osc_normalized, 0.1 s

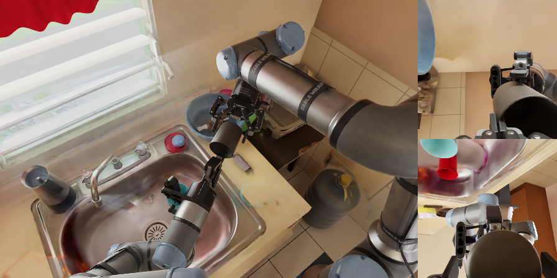R 457 -275 432, -46 78 -42, -86 -50 0, 88. L 437 -242 401, 50 -86 5, -2 4 100, 5. Camera 128 18 1050, 47 -33 -82, -57 -82 0

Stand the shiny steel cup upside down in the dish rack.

[0.000, 0.000, 0.000, 0.000, 0.000, 0.000, -0.91, 0.000, 0.000, 0.000, 0.000, 0.000, 0.000, 1.00]
